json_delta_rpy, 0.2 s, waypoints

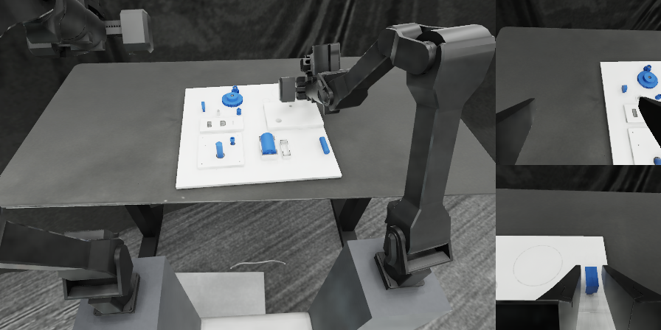R 511 -189 59, 87 0 -49, 0 -100 0, 17. L 357 245 276, 75 -1 -66, -1 -100 0, 86. Camera -171 32 533, 65 -4 -76, -8 -100 -1

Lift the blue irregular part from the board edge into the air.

{"right": {"position": {"x": 0.4, "y": -0.4, "z": -8.9}, "rotation": {"roll": 0.1, "pitch": 0.1, "yaw": 0.1}, "grip": 0.31}, "left": {"rotation": {"roll": 0.1, "pitch": -0.1, "yaw": 0.0}}}
